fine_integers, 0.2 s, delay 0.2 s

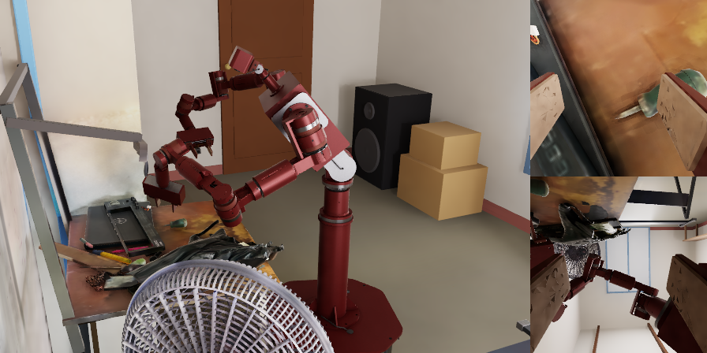R 537 -128 200, -34 86 -39, -93 -36 3, 57. L 674 147 89, 2 -57 -82, -93 30 -23, 55. Base. Head 0 63. Camera 479 2014 876, -9 -94 -34, -100 9 0
53709,-12810,20021,-18062,12661,12226,5710,67394,14657,8866,15349,-22634,7222,5457,0,0,0,11,10997

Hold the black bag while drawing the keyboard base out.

53710,-12816,20021,-18038,12672,12225,5554,62436,17461,9703,7772,-29485,2428,5409,-1,0,-5,8,10996
